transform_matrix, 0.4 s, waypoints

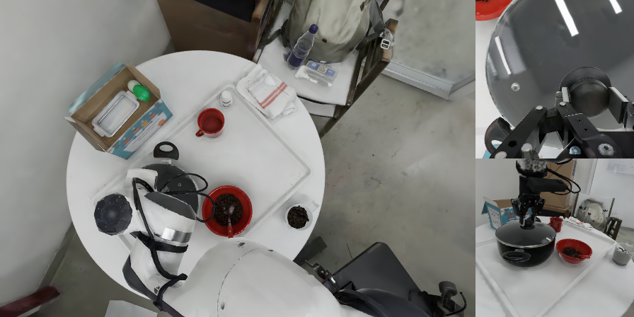R 660 189 153, 10 1 -99, -12 99 0, 45. Camera 508 5 981, 15 -10 -98, -56 -83 0
matrix: -0.988 -0.116 0.103 0.660 -0.115 0.993 0.014 0.189 -0.104 0.002 -0.995 0.153; gripper: 0.045

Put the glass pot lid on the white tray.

matrix: -0.989 -0.116 0.097 0.654 -0.114 0.993 0.021 0.180 -0.099 0.010 -0.995 0.196; gripper: 0.005
